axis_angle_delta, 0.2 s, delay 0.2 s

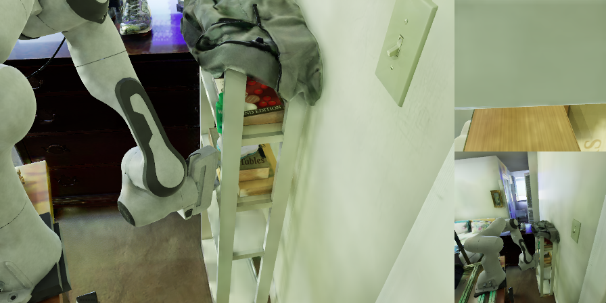R 468 188 -126, 95 27 -14, -15 1 -99, 42. Camera 174 -517 622, 30 69 -66, 92 -40 0

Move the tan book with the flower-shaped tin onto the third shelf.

position: -2.1 0.5 1.2; rotation: -0.02 -1.00 -0.04 7.9; gripper: 0.0
